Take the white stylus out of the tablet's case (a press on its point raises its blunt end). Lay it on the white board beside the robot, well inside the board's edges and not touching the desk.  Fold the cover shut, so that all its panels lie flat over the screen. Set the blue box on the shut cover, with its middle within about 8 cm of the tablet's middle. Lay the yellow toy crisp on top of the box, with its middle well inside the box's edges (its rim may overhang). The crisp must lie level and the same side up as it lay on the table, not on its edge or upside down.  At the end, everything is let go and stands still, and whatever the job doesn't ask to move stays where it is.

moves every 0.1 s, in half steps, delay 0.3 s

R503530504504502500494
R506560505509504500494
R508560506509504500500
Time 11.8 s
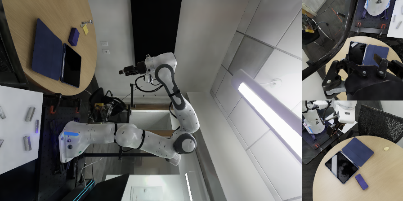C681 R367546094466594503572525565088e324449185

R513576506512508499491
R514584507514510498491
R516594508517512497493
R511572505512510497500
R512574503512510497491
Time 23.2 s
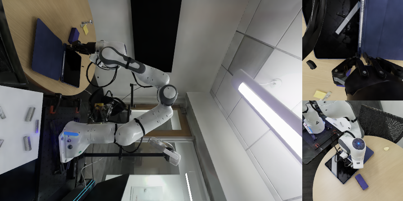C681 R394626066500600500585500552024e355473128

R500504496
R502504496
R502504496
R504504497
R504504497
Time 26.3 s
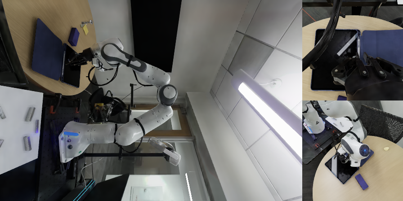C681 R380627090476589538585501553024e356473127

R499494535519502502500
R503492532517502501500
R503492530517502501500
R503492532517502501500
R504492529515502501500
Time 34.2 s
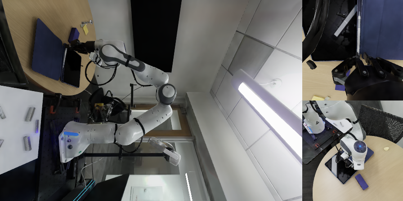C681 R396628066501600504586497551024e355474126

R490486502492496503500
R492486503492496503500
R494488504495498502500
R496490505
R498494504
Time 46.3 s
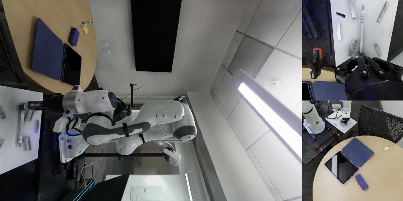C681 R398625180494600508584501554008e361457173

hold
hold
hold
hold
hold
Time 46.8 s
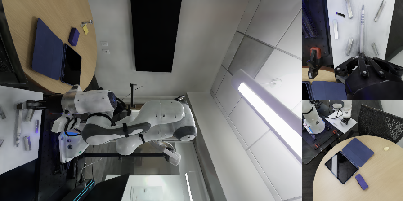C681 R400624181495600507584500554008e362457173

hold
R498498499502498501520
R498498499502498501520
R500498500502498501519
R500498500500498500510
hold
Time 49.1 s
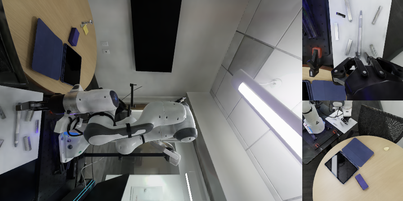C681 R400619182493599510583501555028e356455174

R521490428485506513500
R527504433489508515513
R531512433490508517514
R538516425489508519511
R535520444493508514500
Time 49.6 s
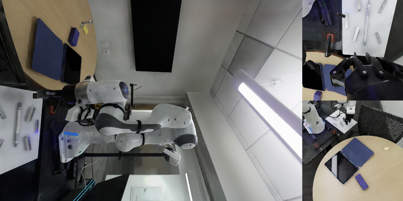C681 R402611167485599497581514556041e346451176

R538524443492508516514
R537526440491506518514
R540526428489506519511
R538526447491506514500
R539528445491506515513
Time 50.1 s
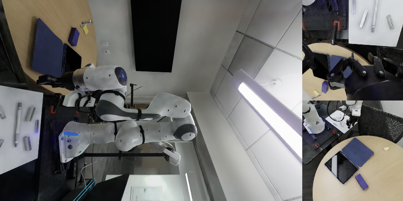C681 R405611154475596488580527554060e351453169

R538530443490504517513
R541530431486504520511
R537530449491504515500
R538534447490504517509
R536538442487504518509
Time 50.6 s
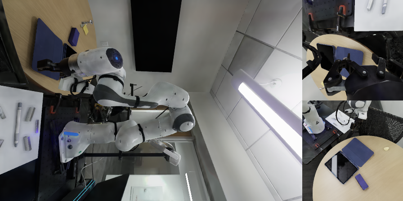C681 R410611137464591479576542550079e360458160

R539538430486504520508
R535538448489504515500
R535554450491504514500
R530562455492504512500
R529568456492502512500
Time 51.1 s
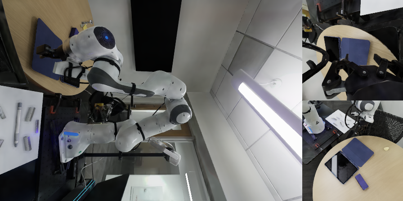C681 R414611125455585472571553545088e367464155

R527568462495502511500
R524560473496502509500
R522556482497502507500
R519552489497502505500
R515548492
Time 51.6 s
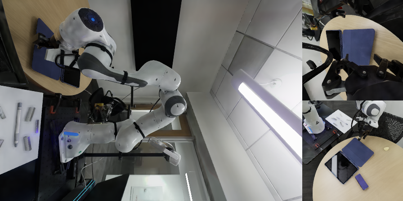C681 R418616114449580468568560542088e375471149

R511546494
R511546496498502504500
R511544496
R511544496
R509542500498500504500
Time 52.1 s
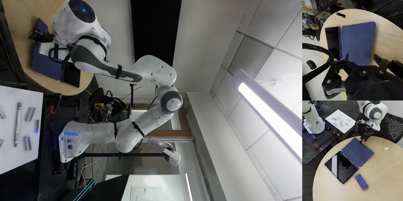C681 R420620110446578467566563541088e379477147

R507540503
R506536507
R504532511
R504530511
R502530510
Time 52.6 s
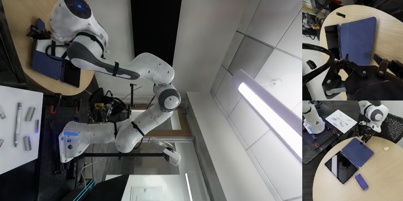C681 R421622108445577467566564540088e381479146

R502528510
R504522506
R503512504
R503504499
hold
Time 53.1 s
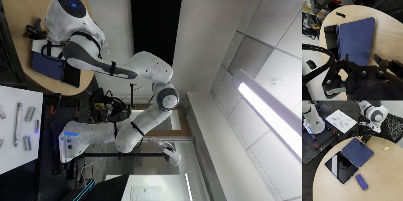C681 R421625109444576467565565540088e383481146

R501496498
hold
hold
hold
hold
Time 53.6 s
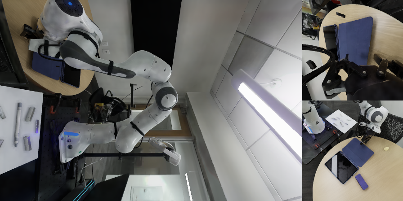C681 R421626109444576467565565540088e384482146

hold
R497496501
R497496501
R497496501
R497496501
R495498502
R496498503
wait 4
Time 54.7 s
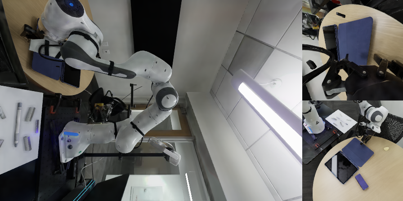C681 R421626109445576467565565540088e383482146

hold
R493504492
R486506487
R480508482500502500500
R475506477
R477502478
R479496484
R484484488502500496500
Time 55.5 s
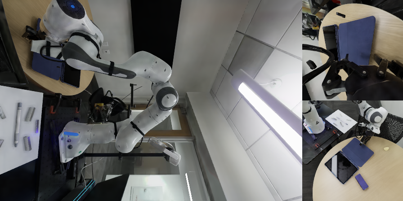C681 R419627107445577467566564539088e382481145

R488474492503500493500
R488464492509500486500
R486458491512498484500
R481456493516498481500
R479456497517500477500
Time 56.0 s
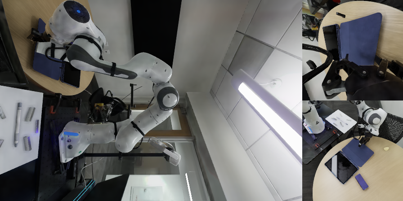C681 R416626105447579469568562539088e379478144

R477456502520500476500
R476458504521502474500
R476454504522500473500
R476452504523500469500
R477448502524500467500
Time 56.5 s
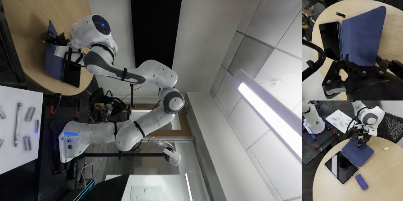C681 R413619101460588475576547545088e368469144

R475444502525500465500
R472444498524500463500
R468442494525500461500
R461446488526500459500
R459448483526500459500
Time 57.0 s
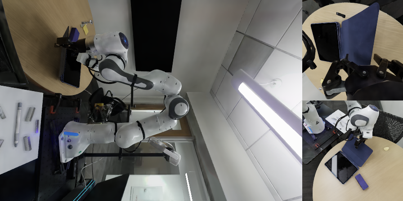C681 R409612100480597489584523549088e355461147

R458452480524498458500
R459456479522498457500
R459462479521498459500
R460464477521496459500
R462472478521496464500
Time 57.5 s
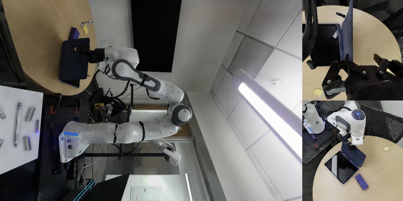C681 R400604096507600506587491549088e343455152

R466476478521496464500
R472478476520496467500
R474480470518496471500
R479456466509498486500
R484434464500498500500
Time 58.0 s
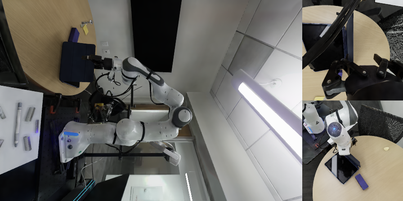C681 R388601091527595517582468547088e337453154

R499414473491496514500
R509400486484496525500
R518408500484500530500
R525420512485500528500
R521448516491500518500
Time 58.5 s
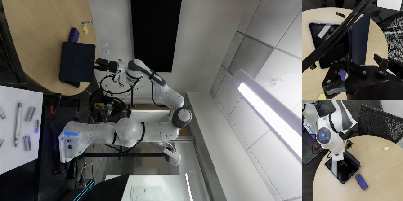C681 R380593084525596515582471549088e335452158

R513470515498502510500
R507484510
R506492505
R509492504
R512492503
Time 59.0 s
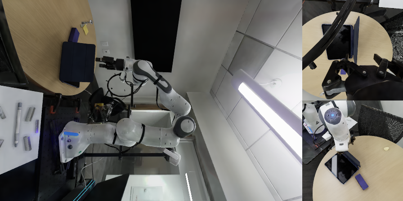C681 R382584085514599507585485551088e336450169

R513490501
R512490499
R512492497
R508496497
R504500500
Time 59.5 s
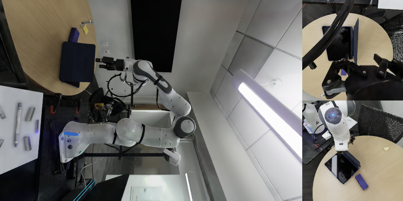C681 R383584086513599508585485550088e336450169

hold
hold
hold
hold
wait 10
R520504509493500510500
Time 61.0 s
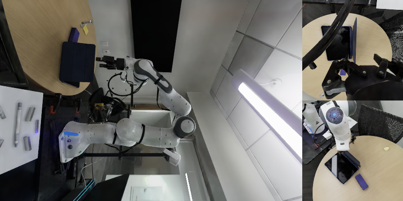C681 R384583086513599509585484550088e336450169

R541508521487498518500
R562522533482500529500
R575534542478500534500
R561534535481500526500
R543554522485500517500
R522574506487502514500
R512580499490502511500
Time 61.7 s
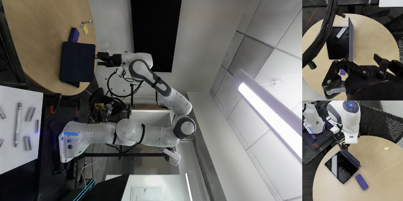C681 R392586092495600499586505552088e338451167

R513592501494502508500
R514598502495502506500
R516588499496502505500
R518590495495502506500
R519594493495502506500
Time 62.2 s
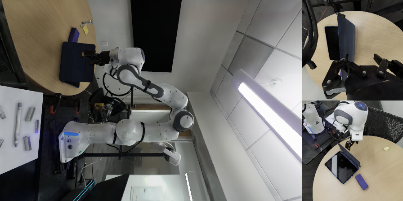C681 R393600093484598491584519551088e341454156

R519584493495502506500
R504572486
R487558476501502498500
R470540464504502491500
R459530461506502487500
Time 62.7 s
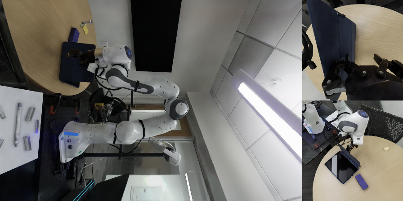C681 R392614093478597488583526550088e344460141

R454526461509500482500
R452526462509496480500
R449528467512496479500
R447530471513496477500
R447528471512496479500
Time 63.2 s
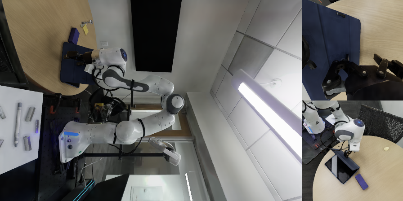C681 R384622086482598491585520548088e342464133

R447526471512496479500
R446524468509498480500
R447520466509498482500
R448516465508498484500
R450514461507498486500
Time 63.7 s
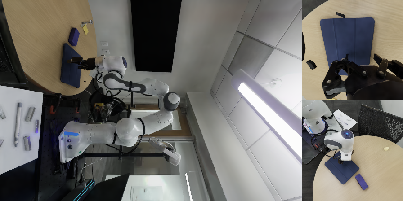C681 R372627080492600497586509550088e333467127

R455512459504500486500
R460512459503500488500
R477514469502500490500
R492518479502498490500
R506518487502498492500
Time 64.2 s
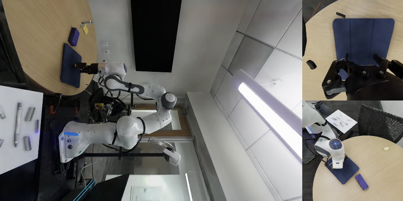C681 R360630074496600500586503550088e325470123

R511516492502498492500
R511514492501498494500
R509510491499498493500
R510510489
R509508491
